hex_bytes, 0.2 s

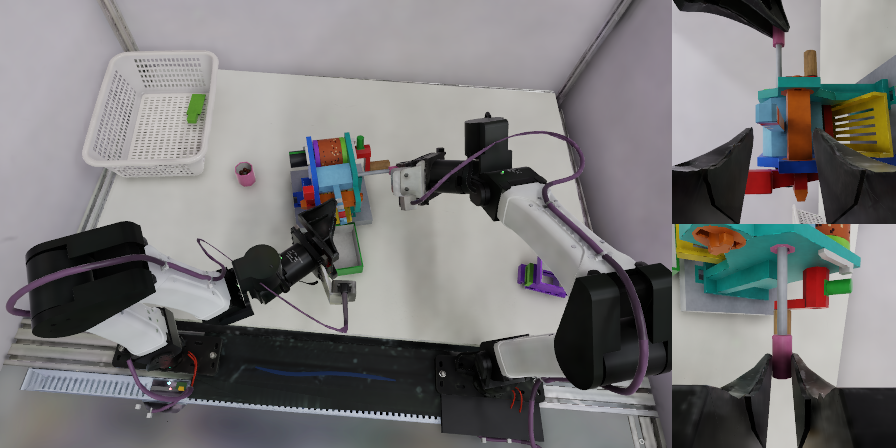R 137 661 462, -78 49 38, -11 -71 70, 16. L 3 668 365, 78 4 63, 0 100 -6, 49. Camera 829, 1 89 46, 100 -1 0

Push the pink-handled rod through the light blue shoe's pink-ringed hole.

800800800800800800FFF8027ED7978118047FC6B0
